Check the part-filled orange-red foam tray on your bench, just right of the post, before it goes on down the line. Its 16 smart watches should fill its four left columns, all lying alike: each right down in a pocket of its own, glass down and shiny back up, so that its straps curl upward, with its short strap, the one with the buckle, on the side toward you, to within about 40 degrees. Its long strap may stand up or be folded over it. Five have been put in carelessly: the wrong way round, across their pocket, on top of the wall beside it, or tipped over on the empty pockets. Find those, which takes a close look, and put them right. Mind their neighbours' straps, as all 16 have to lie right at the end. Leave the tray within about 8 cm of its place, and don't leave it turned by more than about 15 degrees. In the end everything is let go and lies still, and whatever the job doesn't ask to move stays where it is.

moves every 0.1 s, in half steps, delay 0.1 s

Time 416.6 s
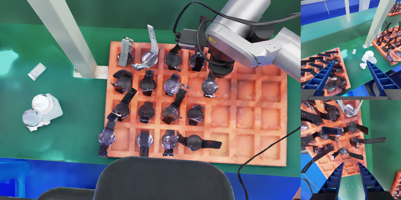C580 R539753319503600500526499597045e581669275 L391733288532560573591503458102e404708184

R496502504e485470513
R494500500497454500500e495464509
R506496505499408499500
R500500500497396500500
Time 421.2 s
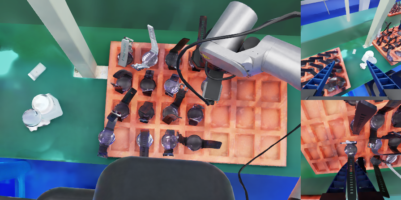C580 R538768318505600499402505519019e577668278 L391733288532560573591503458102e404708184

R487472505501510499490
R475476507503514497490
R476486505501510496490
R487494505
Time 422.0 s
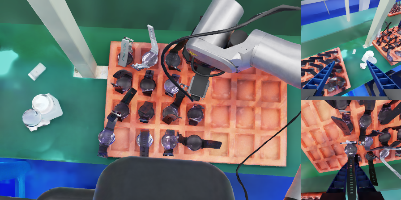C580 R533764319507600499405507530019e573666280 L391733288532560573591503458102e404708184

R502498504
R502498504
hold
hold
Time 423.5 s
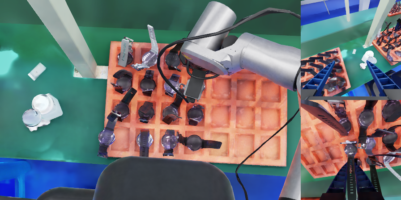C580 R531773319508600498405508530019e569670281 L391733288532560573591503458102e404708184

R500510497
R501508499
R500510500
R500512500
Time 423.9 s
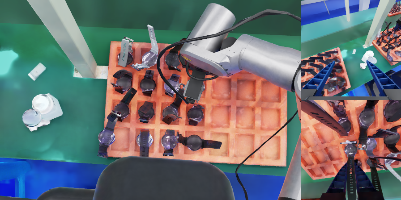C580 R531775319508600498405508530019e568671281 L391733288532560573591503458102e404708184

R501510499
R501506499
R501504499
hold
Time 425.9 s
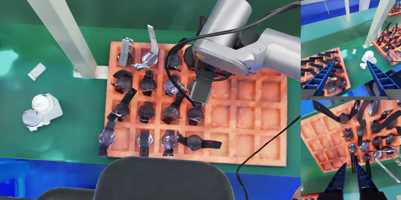C580 R532752311501600496405503530027e579657277 L391733288532560573591503458102e404708184

R521494427495498514500
R512496457496500507500
R512500457498498509500
R513502441498498514500
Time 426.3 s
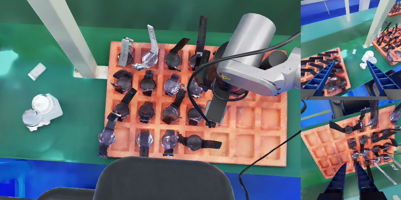C580 R535751299493600494404495528027e591655269 L391733288532560573591503458102e404708184

R522506428495498514500
R515504451496498510500
R516504453496500510500
R514504446496498513500
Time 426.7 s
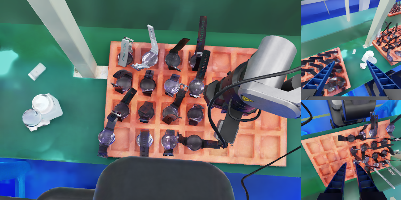C580 R538751287482598492405485526027e600653260 L391733288532560573591503458102e404708184

R517504445496498510500
R512504457498500509500
R510504468497500506500
R509504473499500504500
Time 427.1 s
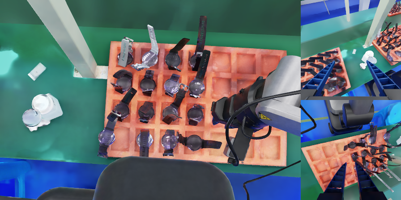C580 R540752278476597490405480525027e606652253 L391733288532560573591503458102e404708184

R506502476499500504500
R508502480
R505500486497500503500
R504500487
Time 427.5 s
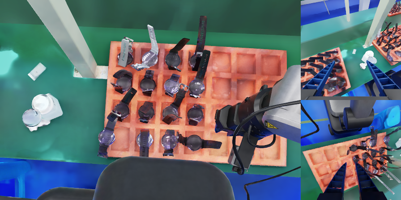C580 R541752274474596489406477524027e608651249 L391733288532560573591503458102e404708184

R505500488
R504500490500500503500
R504502490e508504485
R505502488499502501500
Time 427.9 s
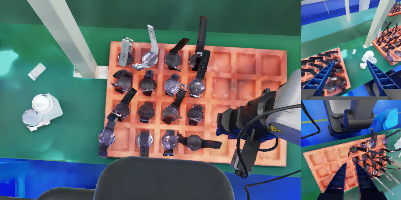C580 R542753272472595488406476524027e609651247 L391733288532560573591503458102e404708184

R501500493
hold
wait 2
R497506494507502501500
R495514487515506498500
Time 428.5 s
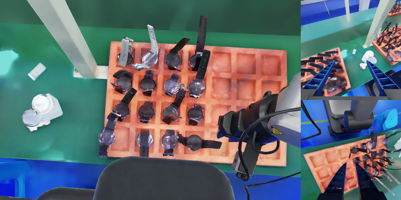C580 R542753272472595490406475525027e609652246 L391733288532560573591503458102e404708184

R492524476520508496500
R486530471524508497500
R483546474514506499500
R481554477503502500500
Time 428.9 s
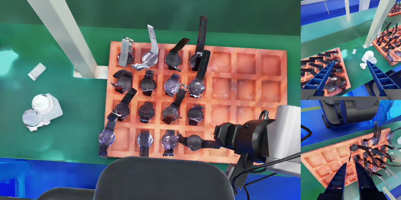C580 R540760269474596509407473527027e611655244 L391733288532560573591503458102e404708184

R487544491
R491536495
R493534502
R493530499
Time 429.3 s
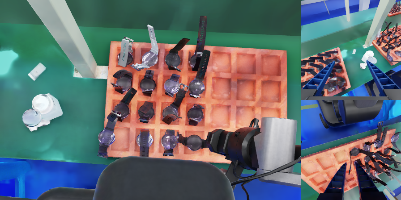C580 R538767269475596509407473527027e609662246 L391733288532560573591503458102e404708184

R494524497
R496520499
R497514500e498518496
R499512501e500516494
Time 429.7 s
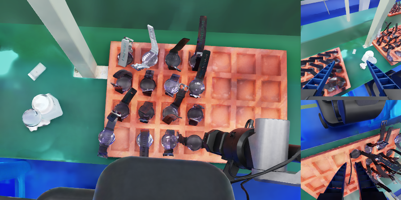C580 R536772269475596509407473527027e608667247 L391733288532560573591503458102e404708184

R497512500
R497512500
R499510501
R499510501
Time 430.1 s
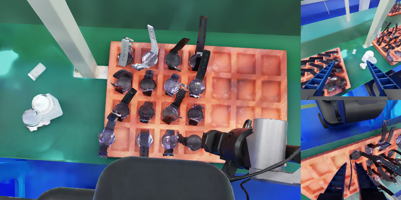C580 R536773269475596509407473527027e608669247 L391733288532560573591503458102e404708184

R499508501
R499506499500500500474
R500502500500500500474
R499502499500500500487
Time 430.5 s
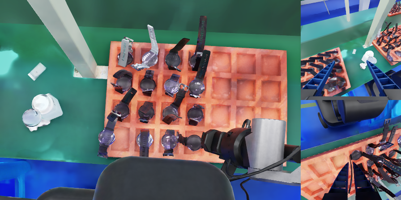C580 R536775269475596509407473527009e608670247 L391733288532560573591503458102e404708184

R499500499500500500495
R499500499500500500495
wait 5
R500498500500500508496
R501494499501500514496
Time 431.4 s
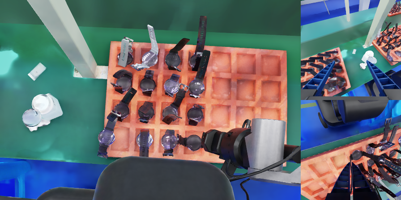C580 R536775269473596509408472526005e609669246 L391733288532560573591503458102e404708184

R507486498501502523496
R510480498500502530496
R513474501499502516495
R513468504499500499495
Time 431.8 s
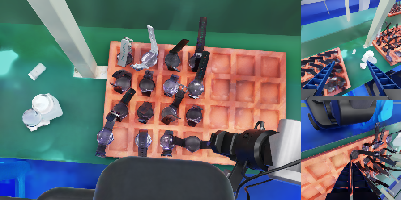C580 R537771268458590509414458527005e611662241 L391733288532560573591503458102e404708184

R506464505495492487496
R507466507491488481496
R502474510488482478496
R501482511486480477496
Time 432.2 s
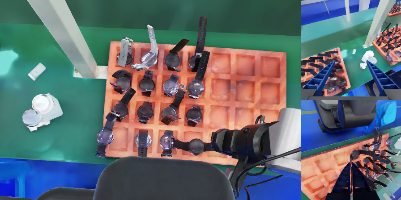C580 R538766267467594499408468524005e610659245 L391733288532560573591503458102e404708184

R501484514486482477496
R502484513486482477496
R501488511491486481496
R501490511492490485496e472512534
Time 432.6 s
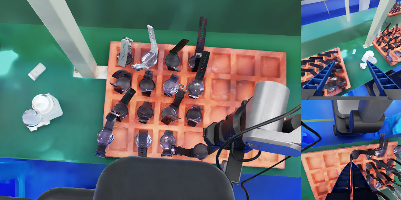C580 R538763267484598485402486514005e603660257 L391733288532560573591503458102e404708184

R502494507501454499496e489512512
R499498510509418514496
R503500503509410517496
R506500505509412517496
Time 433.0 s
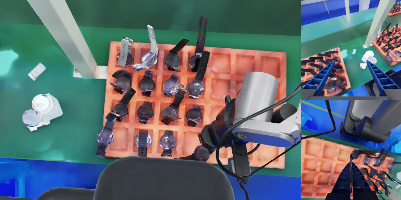C580 R537762268490598481410483461005e600661260 L391733288532560573591503458102e404708184

R506498505511412515496
R506498505511412515496
R504498504506452508496e507508490
R506500505501492501496e507510490
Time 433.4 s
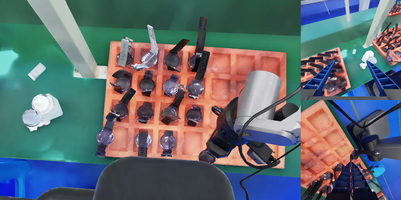C580 R537762268490598482448479417005e601661260 L391733288532560573591503458102e404708184

R506500503
R507500504
R506498505
R504498504
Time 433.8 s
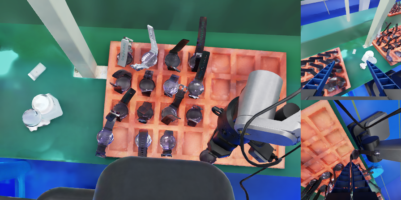C580 R538762268490598482448479417005e601662260 L391733288532560573591503458102e404708184

R503500503
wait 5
R485510519493504502496
R471520538485508505496
R465526547483508506496
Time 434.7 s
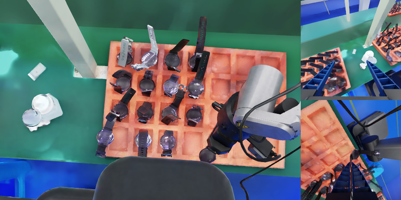C580 R536763270489597477446475420005e599663261 L391733288532560573591503458102e404708184

R474526541486508503496
R477524531490506502496
R481520521492504503496
R488510510
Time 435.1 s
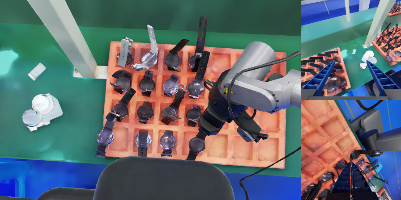C580 R531768278485594469443466425005e593669267 L391733288532560573591503458102e404708184

R496512504
R497516500
R496518499
R496516499
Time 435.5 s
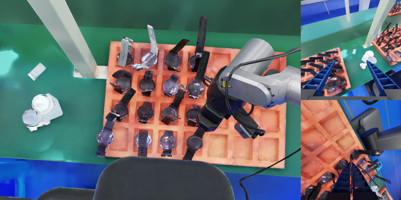C580 R531771279484593468443465426005e591671268 L391733288532560573591503458102e404708184

R497512497
R499510499
R497510500
R497512500
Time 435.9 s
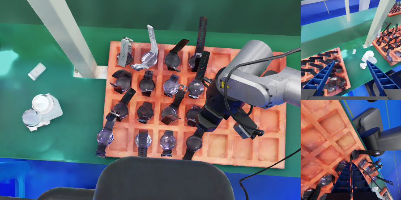C580 R531773280484593468443465426005e590673268 L391733288532560573591503458102e404708184

R499512499
R497508497
R497504497
R497502497
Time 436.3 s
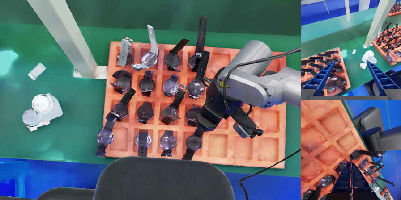C580 R531774280484593468443465426005e590674268 L391733288532560573591503458102e404708184

R498502496
R498502496
R497502497
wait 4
R500500500500500500516
R500500500500500500516
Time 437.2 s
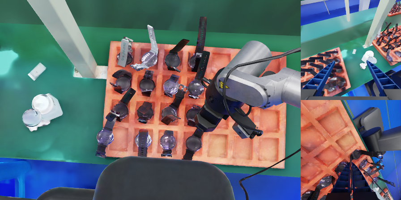C580 R530774280484593468443465426006e590674268 L391733288532560573591503458102e404708184

R500500500500500500512
hold
hold
hold
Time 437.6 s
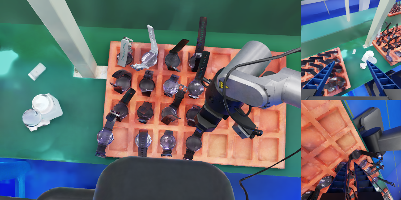C580 R530774280484593468443465426019e590673268 L391733288532560573591503458102e404708184

hold
R505478507
R508456515
R513428531
R514412535506500500500
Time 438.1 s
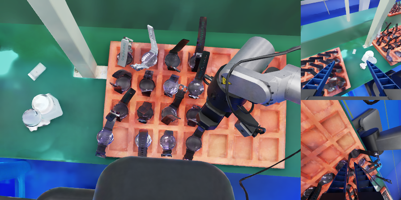C580 R532767281484593467443464426019e591669268 L391733288532560573591503458102e404708184

R510426531518498498524
R505446518527494495524
R499462507532490494514
R494472503537490495500
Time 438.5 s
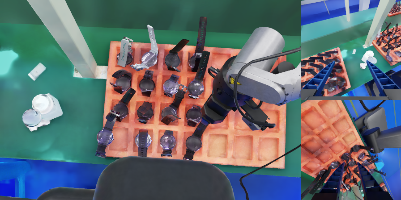C580 R533755286488598484444480420043e595660266 L391733288532560573591503458102e404708184

R496476496535490494500
R497476494535488494500
R494476495535488494500
R494476495535490494500
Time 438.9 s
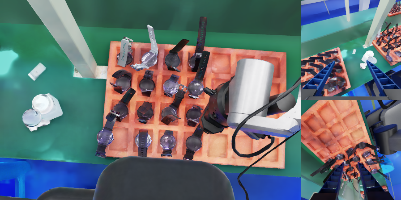C580 R532751287492599507449502414043e598656263 L391733288532560573591503458102e404708184

R497482494527490495500e504508496
R498488493518492495500e503510497
R498494496512454487500
R497498494507410477500
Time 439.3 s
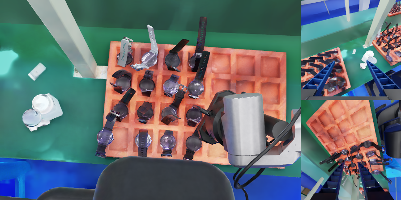C580 R531748287495597525461521410043e599656262 L391733288532560573591503458102e404708184

R501498501506402476500
R504498504506404476500
R505498507507404474500
R504498504507404474500
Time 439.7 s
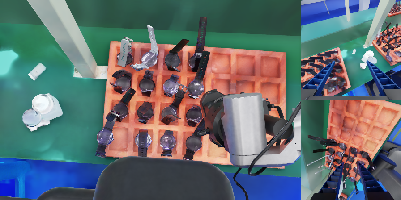C580 R531748286494597525545525414043e597652264 L391733288532560573591503458102e404708184

R502498504507404474500e490492508
R502498504506402473500e489492509
R480502495504446484500
R457506491503490497500
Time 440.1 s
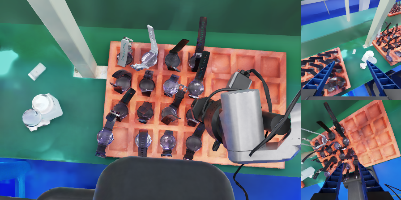C580 R531748286494597525588516456043e595650266 L391733288532560573591503458102e404708184

R444510481
R445510483
R454508485e448506536
R466506490e455498529
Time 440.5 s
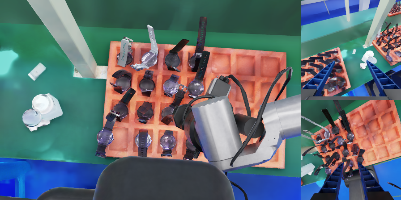C580 R520750282494597525589516458043e585654274 L391733288532560573591503458102e404708184

R474504496
R479504497
R483504498
R484502499
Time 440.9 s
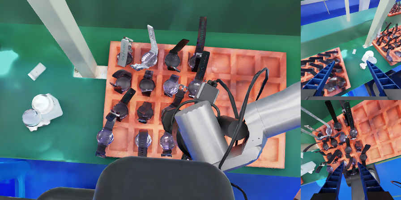C580 R515751280494597525590516458043e578654278 L391733288532560573591503458102e404708184

R487500499e478488510
R490500499e479484508
R493500502
R492502500
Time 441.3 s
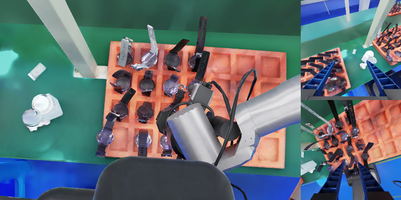C580 R512752280494597525590516459043e575654280 L391733288532560573591503458102e404708184

R490502499
R493500499
hold
hold
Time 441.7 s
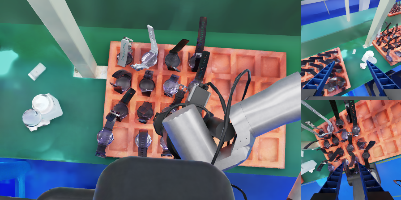C580 R511752279494597525590516459043e573655280 L391733288532560573591503458102e404708184

R500498503
R500498503
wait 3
R498522511493504505500
R497546521486506509500
R502564521488506508500
R501566517492504503500
